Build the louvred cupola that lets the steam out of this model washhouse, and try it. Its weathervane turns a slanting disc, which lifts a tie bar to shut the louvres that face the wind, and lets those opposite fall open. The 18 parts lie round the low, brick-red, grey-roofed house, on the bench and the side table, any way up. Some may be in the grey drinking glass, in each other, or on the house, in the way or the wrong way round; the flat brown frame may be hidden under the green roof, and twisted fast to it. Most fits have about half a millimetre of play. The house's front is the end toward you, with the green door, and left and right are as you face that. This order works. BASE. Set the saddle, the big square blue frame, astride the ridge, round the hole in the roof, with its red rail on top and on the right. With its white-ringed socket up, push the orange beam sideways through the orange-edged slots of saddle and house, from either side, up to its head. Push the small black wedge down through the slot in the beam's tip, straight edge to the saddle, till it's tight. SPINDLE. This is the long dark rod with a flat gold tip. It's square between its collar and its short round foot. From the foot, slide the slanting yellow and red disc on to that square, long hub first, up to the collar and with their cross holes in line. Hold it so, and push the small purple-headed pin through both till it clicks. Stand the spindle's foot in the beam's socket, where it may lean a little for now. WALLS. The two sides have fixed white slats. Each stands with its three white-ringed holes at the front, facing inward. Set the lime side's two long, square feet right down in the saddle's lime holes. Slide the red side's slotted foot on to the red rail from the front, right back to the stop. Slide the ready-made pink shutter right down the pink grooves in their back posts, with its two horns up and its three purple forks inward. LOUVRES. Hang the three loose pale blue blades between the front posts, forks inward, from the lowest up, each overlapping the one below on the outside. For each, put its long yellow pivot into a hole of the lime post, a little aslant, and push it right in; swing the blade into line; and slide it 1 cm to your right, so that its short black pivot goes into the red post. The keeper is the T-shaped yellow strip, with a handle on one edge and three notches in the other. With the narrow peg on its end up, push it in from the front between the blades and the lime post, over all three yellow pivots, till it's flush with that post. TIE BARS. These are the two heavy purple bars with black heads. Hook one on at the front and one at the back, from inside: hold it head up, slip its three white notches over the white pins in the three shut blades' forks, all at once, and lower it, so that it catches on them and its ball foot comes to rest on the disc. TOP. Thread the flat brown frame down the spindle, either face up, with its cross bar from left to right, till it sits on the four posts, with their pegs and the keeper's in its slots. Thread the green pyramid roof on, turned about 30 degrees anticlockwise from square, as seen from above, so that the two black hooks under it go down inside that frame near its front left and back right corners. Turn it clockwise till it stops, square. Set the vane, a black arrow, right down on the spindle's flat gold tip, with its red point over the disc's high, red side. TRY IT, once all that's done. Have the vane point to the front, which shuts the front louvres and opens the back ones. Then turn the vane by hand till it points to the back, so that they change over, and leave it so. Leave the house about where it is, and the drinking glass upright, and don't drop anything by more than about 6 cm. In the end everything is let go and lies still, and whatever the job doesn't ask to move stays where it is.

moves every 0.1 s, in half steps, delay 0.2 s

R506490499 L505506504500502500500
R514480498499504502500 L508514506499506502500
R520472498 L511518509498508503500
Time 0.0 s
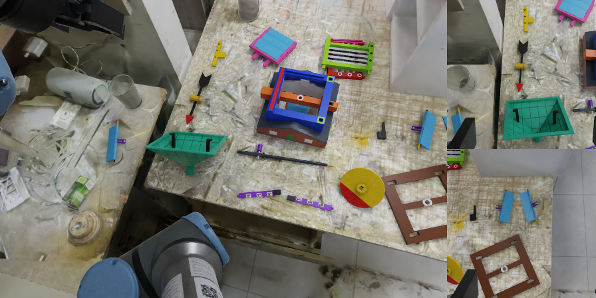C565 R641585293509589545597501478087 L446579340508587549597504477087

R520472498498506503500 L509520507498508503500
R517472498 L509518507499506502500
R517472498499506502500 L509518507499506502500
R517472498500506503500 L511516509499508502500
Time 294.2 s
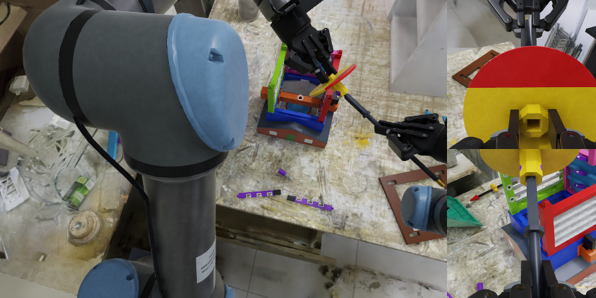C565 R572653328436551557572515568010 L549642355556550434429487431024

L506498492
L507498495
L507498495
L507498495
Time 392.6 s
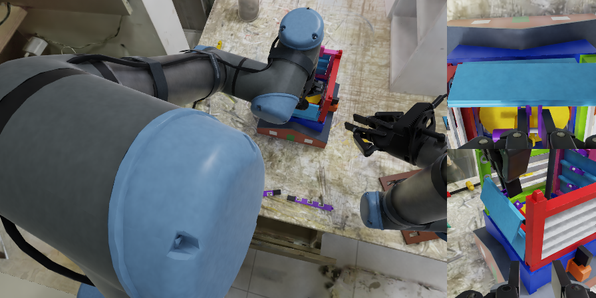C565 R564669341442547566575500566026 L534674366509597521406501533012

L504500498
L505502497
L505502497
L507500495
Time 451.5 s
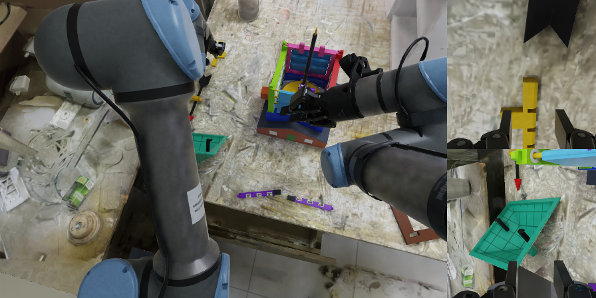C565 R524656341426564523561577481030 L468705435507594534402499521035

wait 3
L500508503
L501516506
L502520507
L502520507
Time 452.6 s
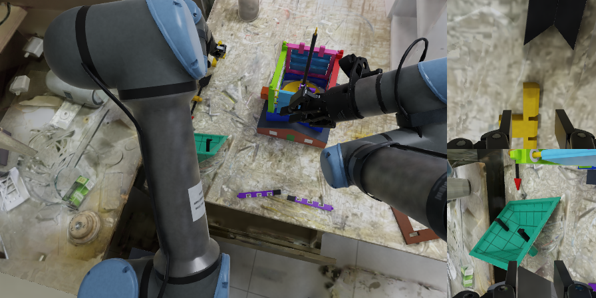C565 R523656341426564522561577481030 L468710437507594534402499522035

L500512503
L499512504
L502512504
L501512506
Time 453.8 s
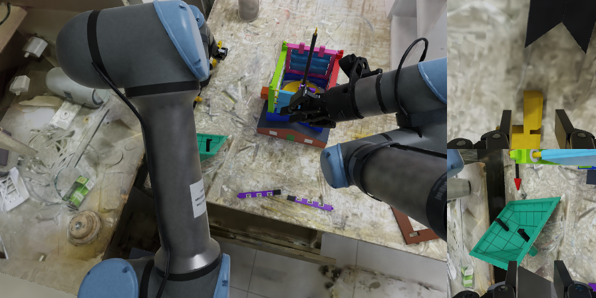C565 R523656341426564522561577481030 L469716439507594534402499522035

L500508500
L499506502
L500506503
L499504502
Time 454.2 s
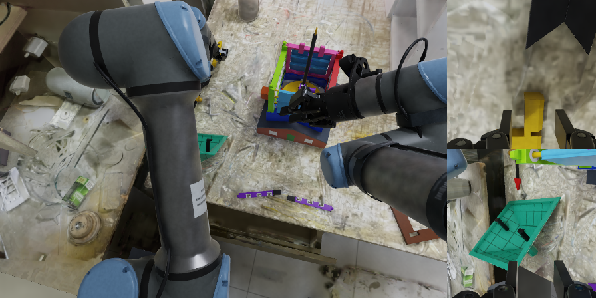C565 R523656341426564522561577481030 L469717440506594534402498522035

L500504503
L500506500
L502506501
hold
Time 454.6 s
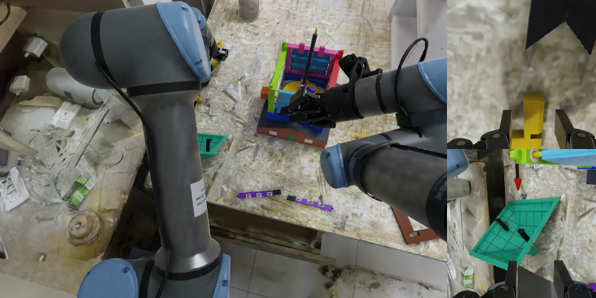C565 R523656341426564522561577481030 L469718440506594534402498522035

hold
L498500499499498502489
L500500500499498502489
L500500500500500500464
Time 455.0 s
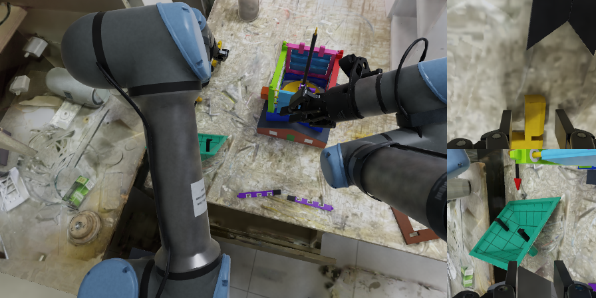C565 R523656341426564522561577481030 L469718440506594534402498522035

L500500500500500500474
L498502499500500500475
L498502499499500502485
L498502499500500500485
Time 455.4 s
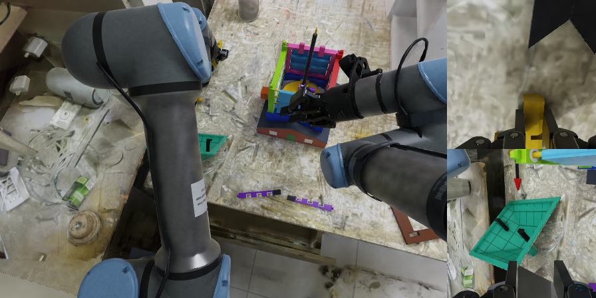C565 R523656341426564522561577481030 L469718440506594534402498521015

L500502500500500500485
hold
hold
hold
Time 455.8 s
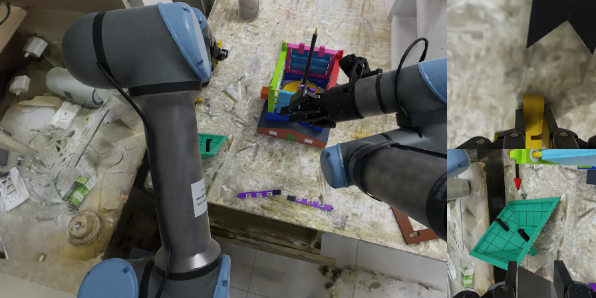C565 R523656341426564522561577481030 L469718440505594535402498521015

L500490500
L500480500
L500462500
L500450503
L506444489502506497490
L512444479504510495490
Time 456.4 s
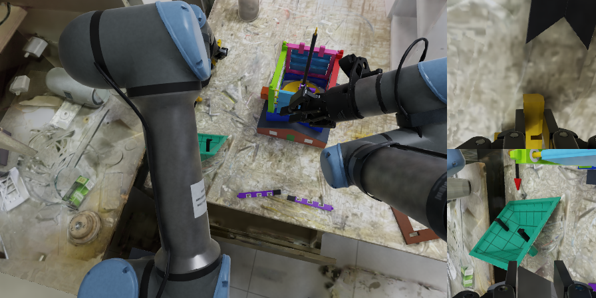C565 R523656341426564522561577481030 L469713440505594534402498521015

L523438452506522489490
L531432435508528483490
L538426417509536479490
L540424414509536479490
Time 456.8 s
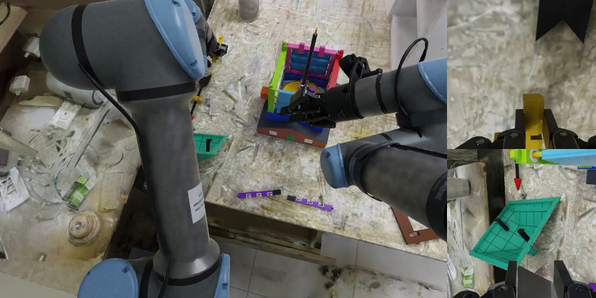C565 R523656341426564522561577481030 L473704432515592535405503532015

L541420413509538482490
L541418413511538480490
L540418414511538480490
L539418413509536479490
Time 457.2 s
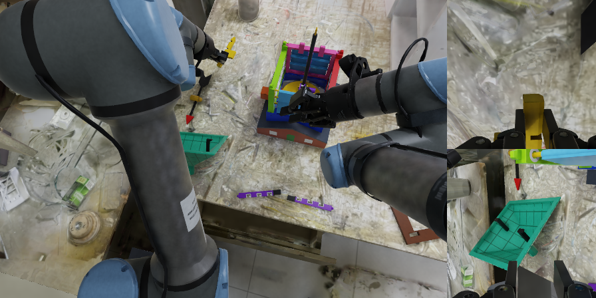C565 R523656341426564522561577481030 L481690415535587533417513554015

L540420412508536481490
L541422410508538481490
L541426410511538480490
L540430412511538480490
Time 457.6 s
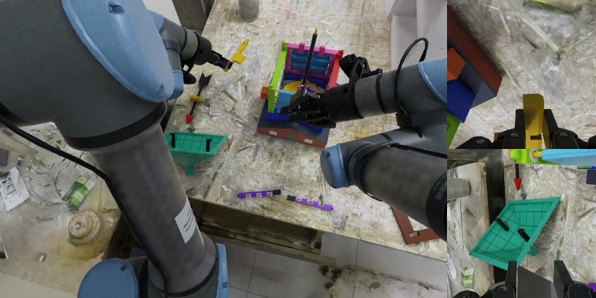C565 R523656341426564522561577481030 L488677399554580527434520573015

L528450436507528485490
L518468458505518491490
L511482473502510494490
L511480473505510494490
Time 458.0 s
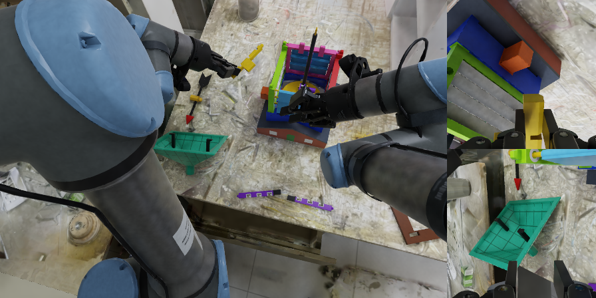C565 R523656341426564522561577481030 L494668386566573518451522585015

L511480473503512492490
L511482473505512494490
L510484477502510494490
L512486476504510495490
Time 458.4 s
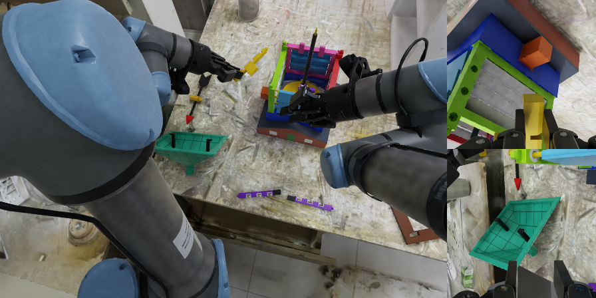C565 R523656341426564522561577481030 L496665381570570515459523588015

L511486473502510494490
L512486472505512494490
L512486472503512492490
L512488472505512494490
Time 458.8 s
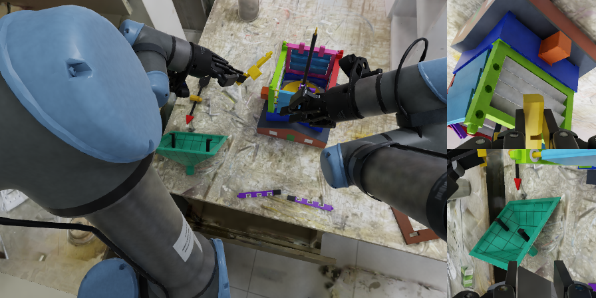C565 R523656341426564522561577481030 L498663376573567511465523591015

L512488472502512494490
L509490479502510497490
L509492479504510495490
L510494477505510494490
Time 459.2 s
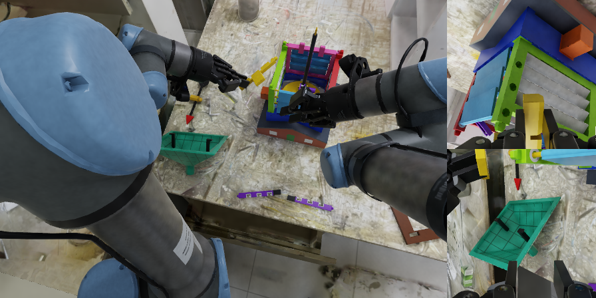C565 R523656341426564522561577481030 L501662370576564506473523593015

L514496470503512492490
L512496472502512494490
L512494472503512492490
L514494470503512492490
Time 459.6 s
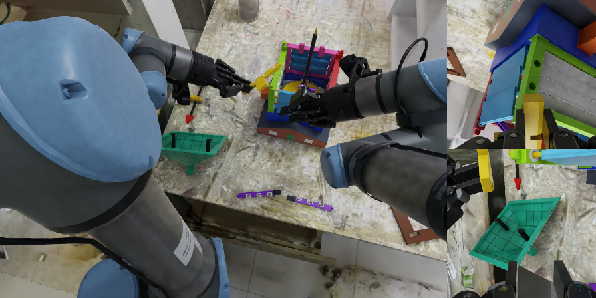C565 R523656341426564522561577481030 L503661366579561502481522595015

L511496480504508495490
L509500482502508497490
L512504479504510495490
L512506472502512494490
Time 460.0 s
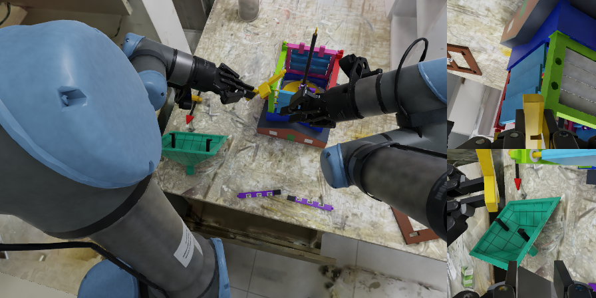C565 R523656341426564522561577481030 L504661362581559498487522597015

L510508475502510494490
L510508477502508494490
L511508480504508495490
L509506482502508497490
